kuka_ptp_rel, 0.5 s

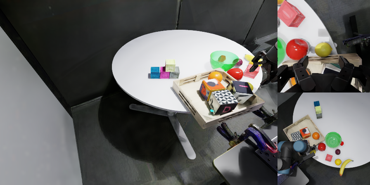R joints -224 -90 147 -156 -85 61, 358 -132 114, 17 -4 -99, -95 26 -17, 71. Camera 126 542 548, 66 -23 -71, -41 -91 -8

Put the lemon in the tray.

PTP_REL {A1 1.17, A2 19.41, A3 0.38, A4 -19.89, A5 -0.17, A6 1.17}
GRIP(71.3)
